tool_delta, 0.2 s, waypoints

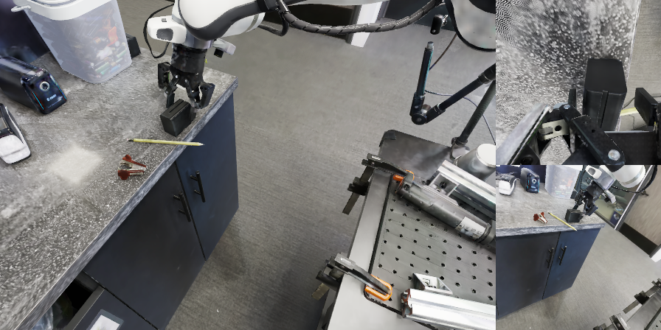R -164 490 556, -25 94 -21, 86 12 -49, 59. Camera 535, 0 79 62, 100 0 0

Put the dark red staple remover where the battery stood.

R490496476500500501501
